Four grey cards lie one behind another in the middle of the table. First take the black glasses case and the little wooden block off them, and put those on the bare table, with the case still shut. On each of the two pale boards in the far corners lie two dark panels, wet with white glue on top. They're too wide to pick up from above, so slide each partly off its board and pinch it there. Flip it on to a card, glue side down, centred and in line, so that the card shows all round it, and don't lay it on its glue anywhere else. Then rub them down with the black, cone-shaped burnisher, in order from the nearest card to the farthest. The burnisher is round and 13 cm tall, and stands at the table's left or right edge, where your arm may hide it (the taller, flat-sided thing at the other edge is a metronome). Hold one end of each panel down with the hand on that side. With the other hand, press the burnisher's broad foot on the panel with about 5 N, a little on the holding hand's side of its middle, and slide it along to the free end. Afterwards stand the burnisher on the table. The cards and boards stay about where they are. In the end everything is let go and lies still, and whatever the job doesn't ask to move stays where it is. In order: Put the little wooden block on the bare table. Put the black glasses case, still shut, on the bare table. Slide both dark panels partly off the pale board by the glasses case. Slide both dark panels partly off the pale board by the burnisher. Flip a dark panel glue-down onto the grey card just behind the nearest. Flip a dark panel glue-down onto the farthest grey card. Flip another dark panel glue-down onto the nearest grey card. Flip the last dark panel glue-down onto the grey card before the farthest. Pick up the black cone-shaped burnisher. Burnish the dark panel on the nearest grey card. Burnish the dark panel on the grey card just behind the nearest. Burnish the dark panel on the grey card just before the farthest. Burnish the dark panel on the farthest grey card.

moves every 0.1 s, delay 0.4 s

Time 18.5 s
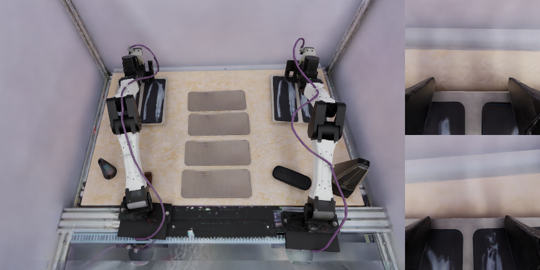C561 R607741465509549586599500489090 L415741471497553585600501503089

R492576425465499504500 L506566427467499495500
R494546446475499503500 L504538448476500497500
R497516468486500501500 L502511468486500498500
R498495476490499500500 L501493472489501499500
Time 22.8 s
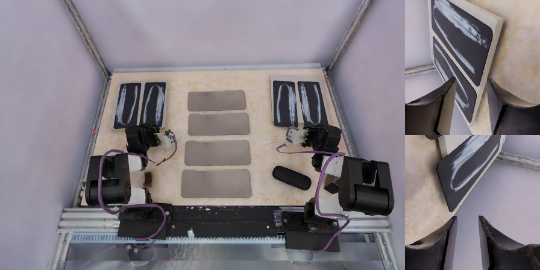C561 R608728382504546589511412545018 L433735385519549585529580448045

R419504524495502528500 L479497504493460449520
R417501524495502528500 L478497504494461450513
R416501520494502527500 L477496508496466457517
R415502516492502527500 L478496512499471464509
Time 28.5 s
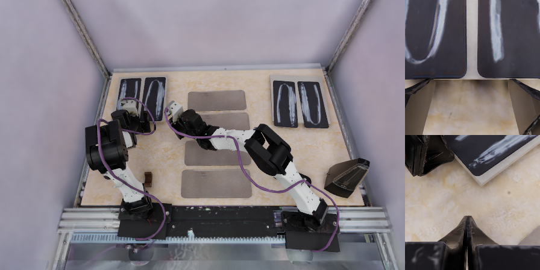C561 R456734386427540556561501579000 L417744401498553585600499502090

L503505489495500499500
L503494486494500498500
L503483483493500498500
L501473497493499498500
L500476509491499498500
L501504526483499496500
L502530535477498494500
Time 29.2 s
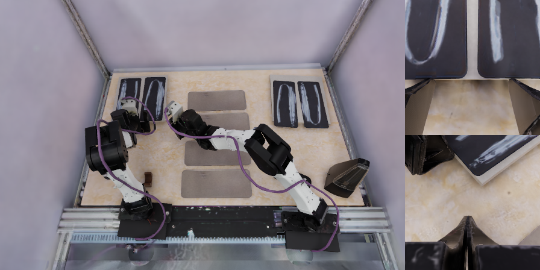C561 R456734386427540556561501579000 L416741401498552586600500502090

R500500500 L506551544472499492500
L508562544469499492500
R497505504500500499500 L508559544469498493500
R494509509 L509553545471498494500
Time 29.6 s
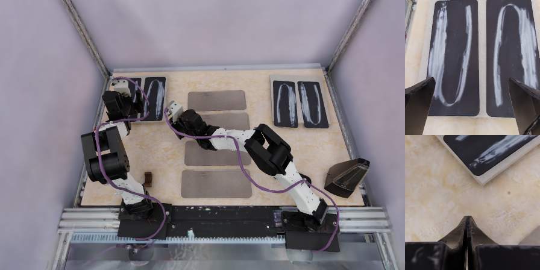C561 R456734386427540556561501579000 L412716420495538592600504504090

R489516515499501498500 L510549545474499495500
R487532518497501496500 L510550543475499495500
R488548517495501493500 L509560530476499496500
R491555516494501492500 L508569518477499496500
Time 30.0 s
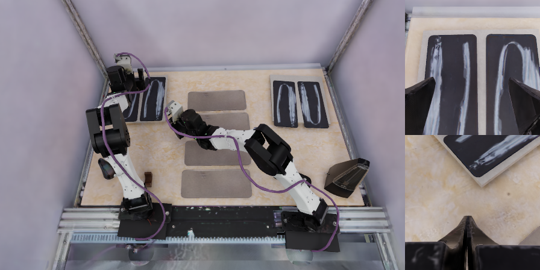C561 R455732387427538556561501579000 L412717443496544590600503503090

R494550511495501492500 L507578503476499496500
R495542506496500494500 L505579499477500496500
R497536502496500494500 L505576493478500496500
R498533502497500495500 L505571488480500496500
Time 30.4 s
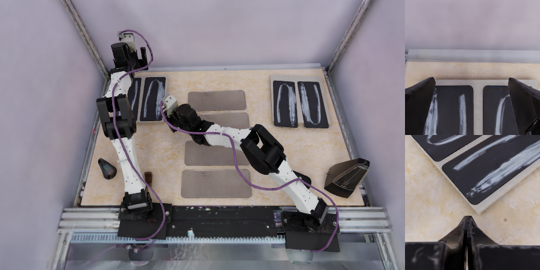C561 R448732395426534558562501578000 L413714469496542590600502503090

R499533500496500495500 L506567482480500496500
R500534498496500495500 L506562480480500497500
R502533496496499494500 L506556480481500497500
R503531496496499494500 L506554479481500497500
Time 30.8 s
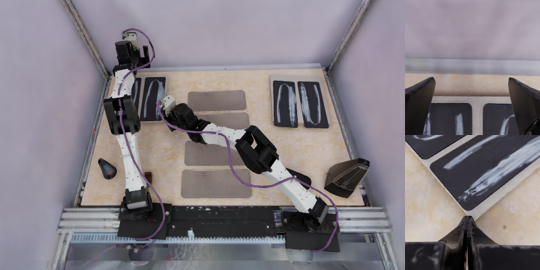C561 R446736399427534559563501577000 L413721476496544590600502503090

R503529496496499494500 L507554477481500497500
R503528496496500495500 L507555477481500497500
R504529496496500494500 L507555477481500497500
R504528495496500494500 L507555477481500497500
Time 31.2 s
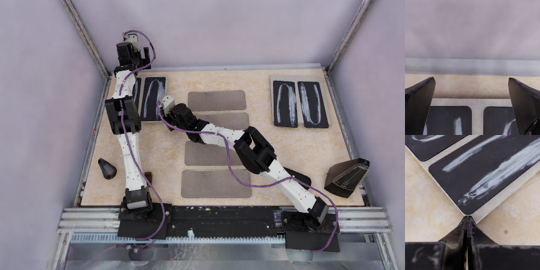C561 R445737399427534559563501577000 L413723477496545589600502503090

R503521496497500496500 L507554477481500497500
R501509498 L506549478483500497500
R499498499 L503537481486500498500
R499494500 L501521486490500498500
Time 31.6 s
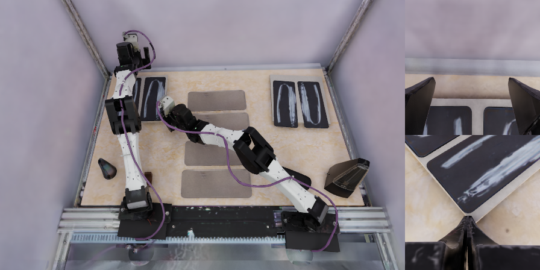C561 R446742399428538558563501577000 L413725477496546589600502503090

R499494500 L500506493495500499500
R499494500 L499497497
R499495500 L498493501
R499494500 L498491503
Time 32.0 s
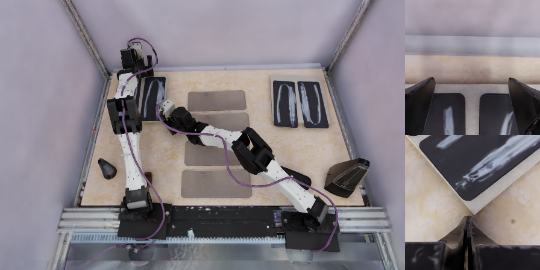C561 R446746398429541557563501577000 L415736472498557582600500503090

R499494500 L498491504
R499495500 L499491504
R499496500 L499493503
R500497499 L500496502
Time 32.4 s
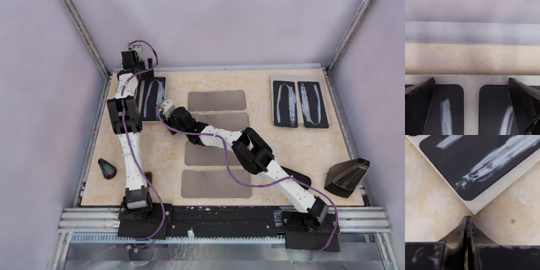C561 R446746398429541557563501577000 L415739470498561579600499503090

R500497499 L500496502
R500498499 L500496502
R499496500 L500496502
R499495500 L500498501
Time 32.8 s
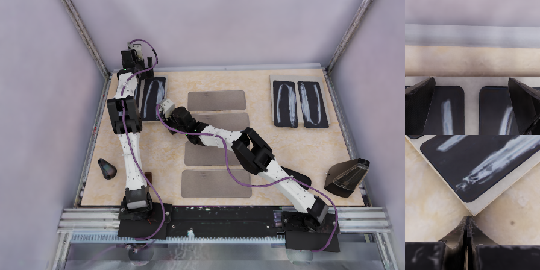C561 R446745399429540558563501577000 L415738470498560580600499503090

R499495500
R499495500
R499495500
R499496500 L500502501
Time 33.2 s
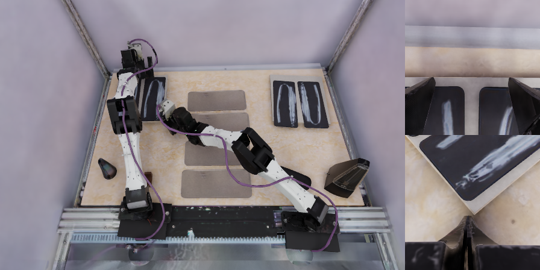C561 R446746398429540558563501577000 L415737471498560580600500503090

R499497500 L500504501
R501503499500500499500 L500510500
R502509498499500498500 L501516499
R506519495497500496500 L501523496497500500500
R509529492495500493500 L502531492494500499500
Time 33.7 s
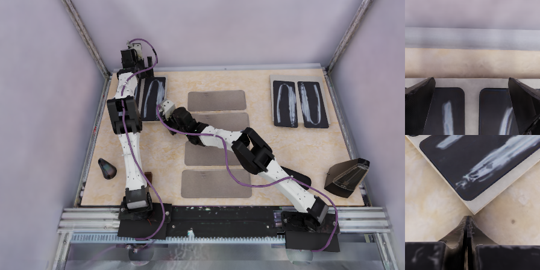C561 R446746398429540558563501577000 L415737471498559581600500503090

R513539489493500491500 L501534489492500499500
R516549487491499488500 L501539486490500499500
R519559484489499486500 L502549482487500498500
R522568482487499483500 L503556478484500498500
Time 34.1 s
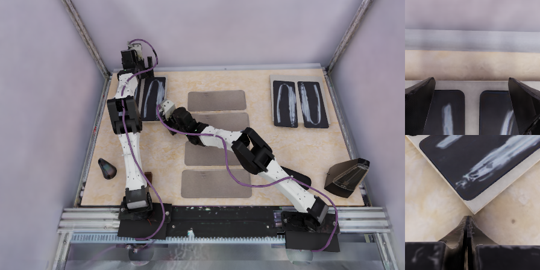C561 R446746398429540558563501577000 L415738472497558581600500503090

R523571481487500482500 L504563474481500497500
R524574481486500482500 L504576468477500497500
R524574481486500482500 L505586462473499496500
R524573480486499482500 L506597454469499496500
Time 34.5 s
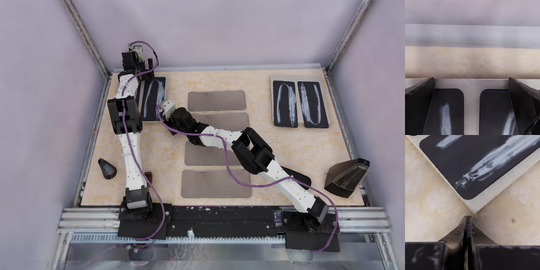C561 R446746398429540558563501577000 L415740471498560580600500503090

R524573480487500482500 L506604447466499495500
R524574480486500482500 L506610439464499495500
R524574480486500482500 L506612433462499495500
R524575480486499482500 L508616428461499494500
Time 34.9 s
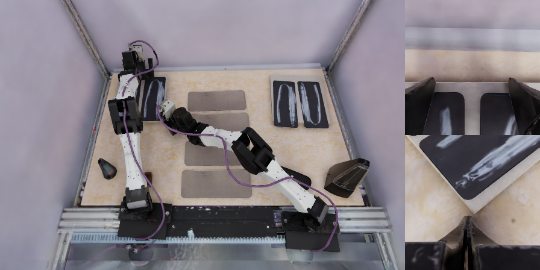C561 R446746398429540558563501577000 L415740473497559581600500503090

R524574480486499482500 L508615424461499494500
R524573480486499482500 L508612421461499494500
R524573480486500482500 L508611418460499494500
R525574480486500482500 L508611414459499494500
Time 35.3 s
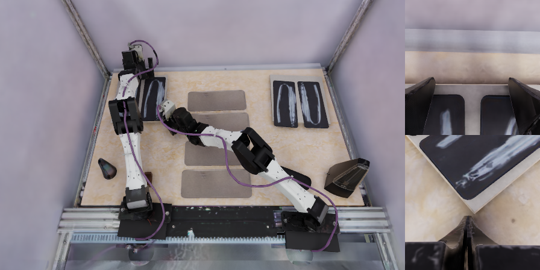C561 R446746398429540558563501577000 L414740473497559581600500503090

R524573480486500482500 L508611411457499494500
R524574480486500482500 L508610410457499494500
R524574480486499482500 L508610410457499494500
R524574480486499482500 L508609408456499494500
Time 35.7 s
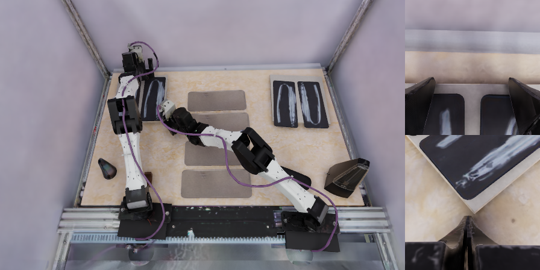C561 R446746398429540558563501577000 L415740472497556583600500504090

R525575480486499482500 L508609405455499494500
R525575480486500481500 L508608403454500494500
R525574480486500481500 L508605404454500494500
R525574480486500482500 L507601406455500494500
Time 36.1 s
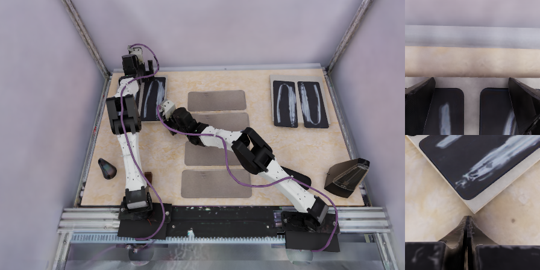C561 R446746398429540558563501577000 L415740470497553585600500504090

R520561483489499485500 L506582421463500495500
R516548487491500488500 L505563435469500496500
R510529492495500493500 L504538453478500497500
R504509497498500497500 L502517471486500498500
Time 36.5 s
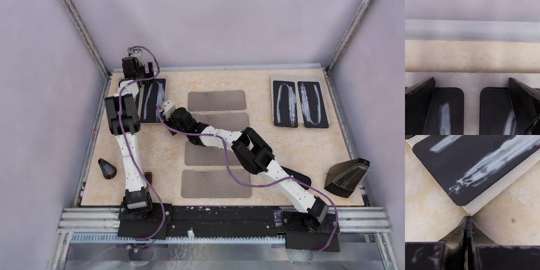C561 R446746398429540558563501577000 L415740467497553585600500504090

R507492496500500499500 L501496477490500498500
R511476494501500501500 L501475481494500499500
R515470492 L500468481494500499500
R515464493 L500460483496501499500
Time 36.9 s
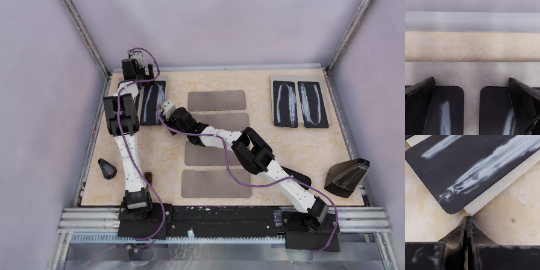C561 R446746398429540558563501577000 L416740464497554584600501503090

R508463499 L499465488
R502463503503500504500 L499472492
R498463507504500505500 L498479495
R497463508504500505500 L498483495
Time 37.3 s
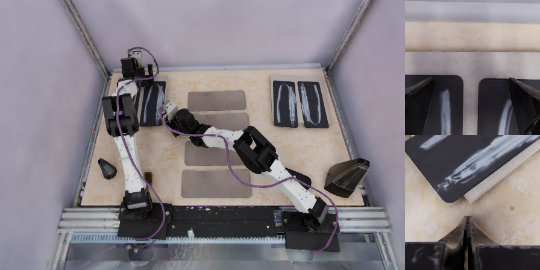C561 R450746395429542557563501578000 L416738460498559581600500503090

R497463508504500505500 L497482496
R497463508504500505500 L497481497
R497464508505500506500 L497481498
R495465508505500506500 L498482500
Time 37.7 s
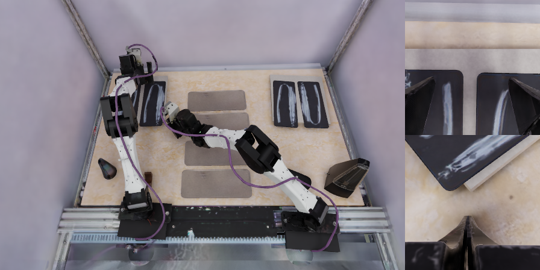C561 R452746393430545556563501578000 L417734459498560580600499503090

R494470507505500506500 L500488501
R494480505504500505500 L501497500
R495490504503500504500 L501505499
R496495503502500503500 L501508499
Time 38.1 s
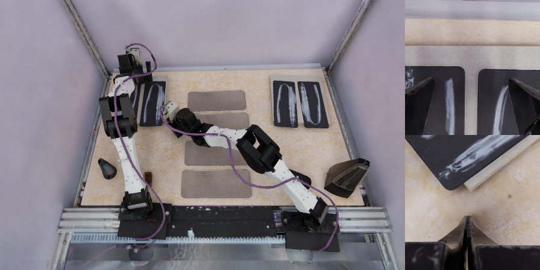C561 R453742393430545556563501578000 L416730458498560580600499503090

R497497503 L501508499
R498499502 L501508499
R499501501 L501507499
R499503500 L501507499
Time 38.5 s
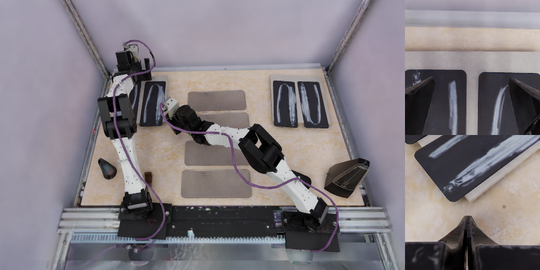C561 R452738394429541557563501578000 L416727458498559581600499503090

R500505499 L501507499
R500506499 L501507499
R501506500 L501507499
R501506500 L501507499
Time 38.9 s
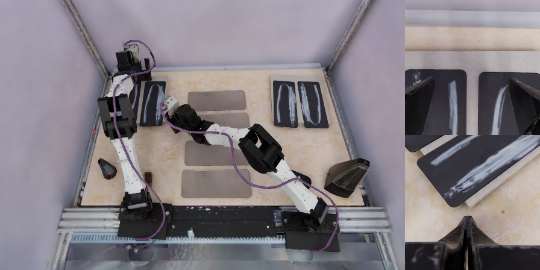C561 R451736395428539558563501578000 L416727458498559581600499503090

R501506500 L500507499
R500506499 L500506499
R500506499 L500506499
R501506499 L500506499
R501506499 L500506499
R501506499 L500505500
R501506499 L500503501
R501506499 L500502501
R501506499 L499502501
R501506499 L500502501
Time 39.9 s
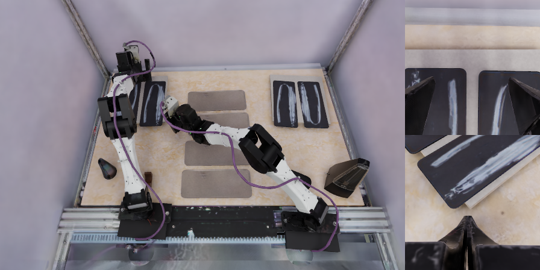C561 R451735395428538558563501578000 L416728458499559580600499503090

R501505500 L500502501
R501503500
hold
L499498501
L499497501
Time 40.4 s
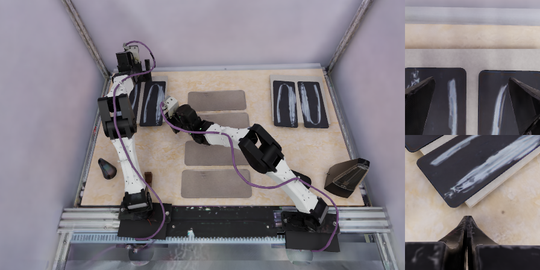C561 R451736395428539558563501578000 L416729458499560580600499503090

L500498501
R498504501 L501505501497501500500
R495508501499500499500 L503512501493502500500
R490513504 L502514510493503500500
R486516505 L502514516493504500500
R488515506 L501512515495503500500
R492514504 L502511511496503500500
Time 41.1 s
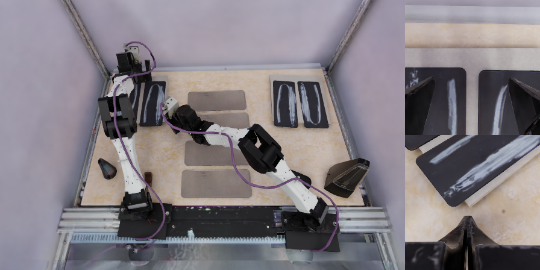C561 R451737395428539558563501578000 L416730458499560580600499502090

R495509502 L503510502496502499500
R496504501 L503506501497502499500
R496499501 L504502499
R497497500 L503498500
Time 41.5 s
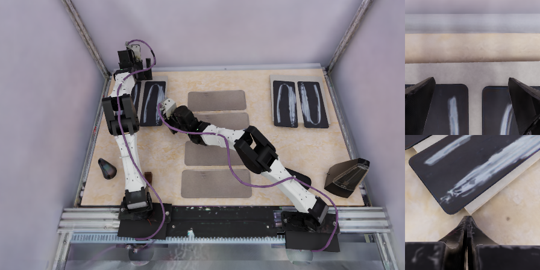C561 R448742397428540558563501578000 L415734464499562578600500501090

R497497500 L503496499
R498498499 L503496499
R498498499 L503497499
R498498499 L503497498
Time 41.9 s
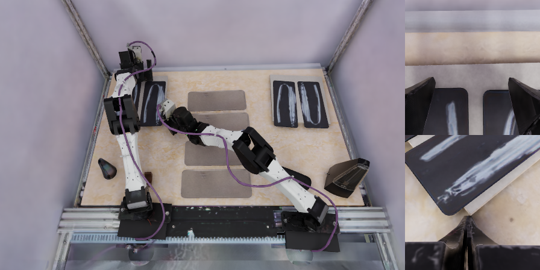C561 R447745398429540557563501578000 L415737465500564577600500500090

R498498499 L503498499
R498499499 L502499499
R499500498
R499500498
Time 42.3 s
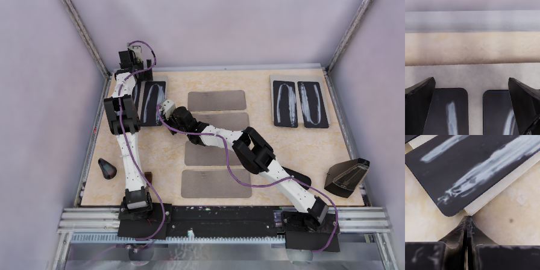C561 R447744398429540557563501578000 L415737465500564577600500500090

R499500498
hold
hold
hold
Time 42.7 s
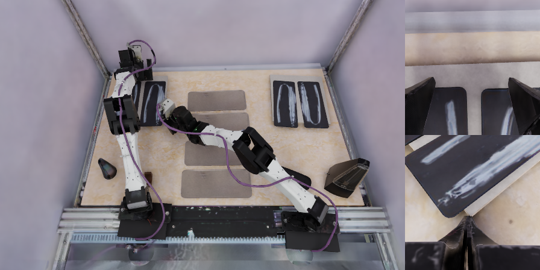C561 R447744398429540557563501578000 L415736465501564576600499499090

R499502499 L501504500
R499502498 L501506500
R500507498 L501512499
R501511497500500499500 L502519498499500500500
R505522494498500496500 L502525495497500500500
R509532492496500494500 L502527493495500500500
R513543489494500491500 L502530490493500499500
R517551487492500488500 L502534487491499499500
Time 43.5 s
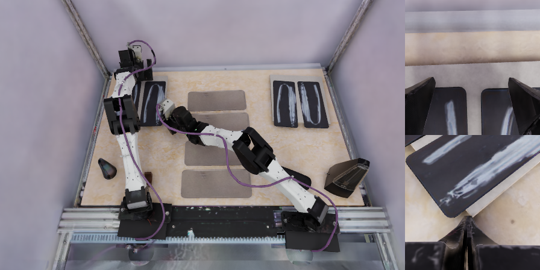C561 R446744398428540557563501578000 L415738465501565576600499499090

R520560484490500486500 L503547481487499498500
R523570481488500483500 L503559475483499498500
R524571481488500483500 L504571468479498497500
R525573480487500482500 L505583461475498496500
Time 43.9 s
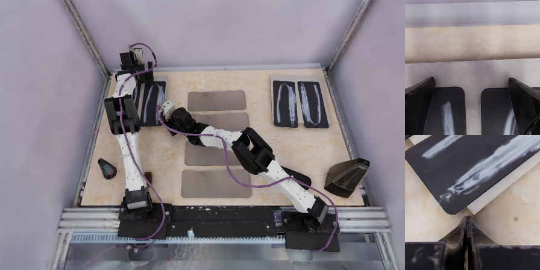C561 R446746397429541557563501578000 L416740464502566575600499498090

R525573480487500482500 L505591451471498496500
R525574480487500482500 L505599442467497495500
R525574480487500483500 L505602435465497495500
R525574480487500482500 L505605429463497495500
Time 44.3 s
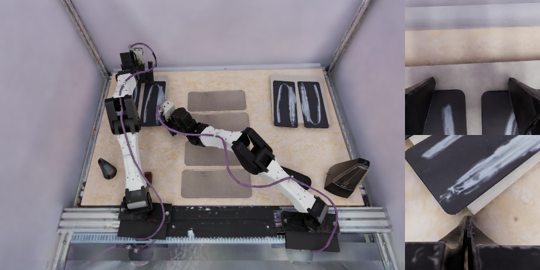C561 R446746397429541557563501578000 L415741465502565576600500498090

R525574480487500482500 L505605425463497495500
R526575480487500482500 L506602423464497495500
R526575479487500482500 L506601419463497495500
R526576479487500482500 L507601416462497495500
R526577479487500482500 L507600412460497495500
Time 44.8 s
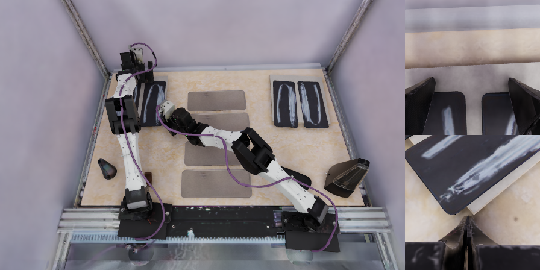C561 R446746397429541557563501578000 L415740466502565576600500498090

R527577479487500482500 L507600409459497495500
R523567482488500484500 L507595411460498495500
R520557484490500486500 L507590414461498495500
R513533490494500492500 L507569428468499496500
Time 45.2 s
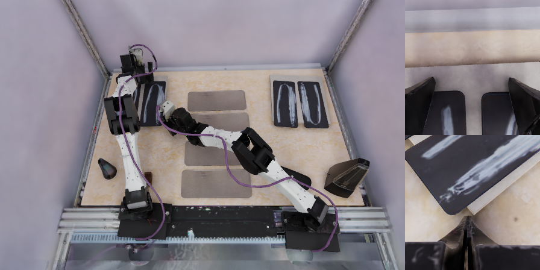C561 R446746397429541557563501578000 L416740465501561579600500498090

R507510495499500497500 L506547443475499497500
R519489495501500498514 L504522459482499498500
R531469495503501498506 L503500475490500499500
R562458503510502490514 L501480478494503503494
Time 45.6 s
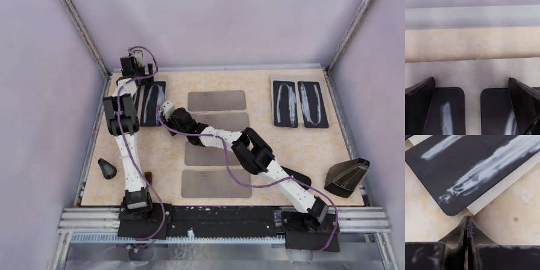C561 R446746397429541557563501578000 L416740463501559581600500498090

R584446518519503485506 L500460479498506506494
R601440532525504482520 L502456471501512514466
R611437545529506482512 L505452468507517520470
R614447541529507481511 L508459461510522526460
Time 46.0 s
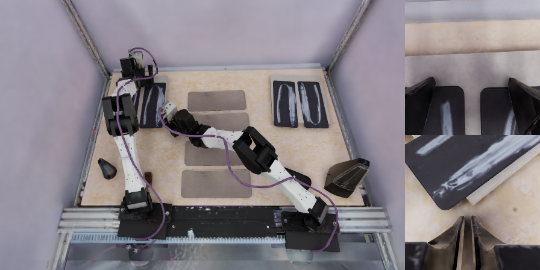C561 R451746394429542557563500578008 L416740461501560580600501498089

R614462529526506478500 L510464462513525529475
R614475519523505475500 L513469462515526530480
R613480512522503474500 L514472462516527530494
R614480507521503473500 L514471461517526531500
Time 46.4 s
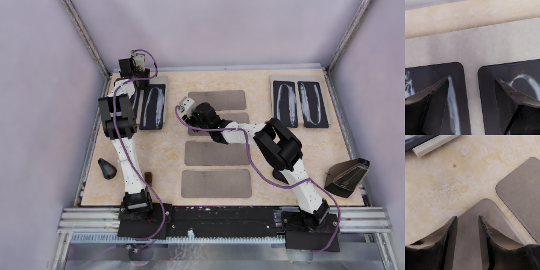C561 R480736399440546565564478574026 L417736451503565576599511487052

R614479502520502472500 L513470461518526531500
R614479498518502471500 L514469460519526531500
R612480494517501470500 L514470458519526531500
R609482487514500468500 L514472456519525531500
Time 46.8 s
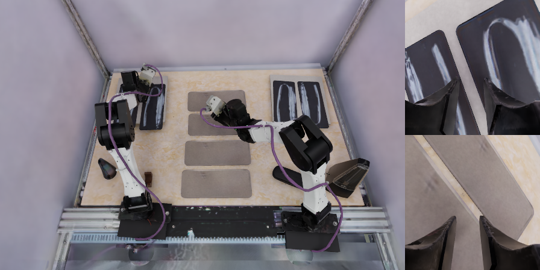C561 R516734404455547576559452565029 L421736434507563577586535463029

R607484481512500467500 L515474454518525531500
R603486475511498466500 L515476453518525531500
R601487472510497466500 L516478451518525531500
R598495466507498467500 L516484449517523529500
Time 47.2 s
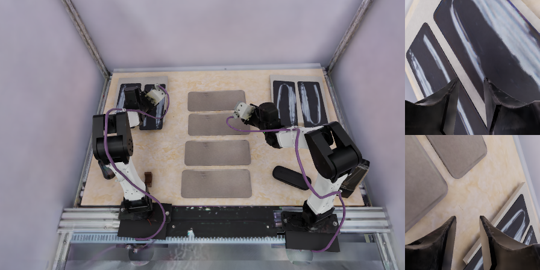C561 R558732402477548585544428553029 L426735415512559580558562447029

R595500463504499468500 L516489447516521527500
R574504466502500475500 L513493456513516521500
R556505471500501482500 L510495466510512515500
R527500484501498489500 L506492484508507508500
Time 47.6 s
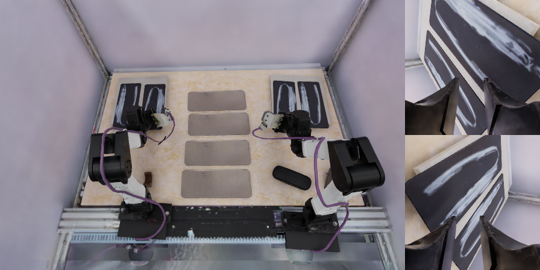C561 R594731393497548588522415547029 L431734398516554583525579444029

R508496493502496493500 L504492493506504504500
R499495498503495496500 L502492498505502502500
R497496498502496498500 L502494497504501501500
R497497497502496499500 L502495497503501500500
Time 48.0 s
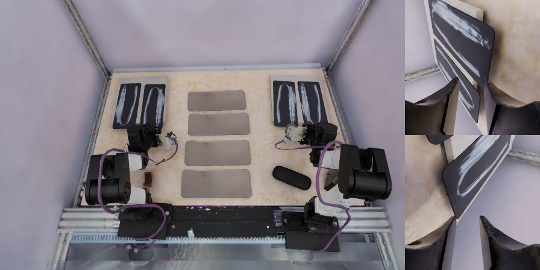C561 R617735383513550586509413549029 L434735385519551584503585447029

R498499496501497499500 L502495496503500500500
R498499496 L501496497
R499496499 L501497498
R500496500
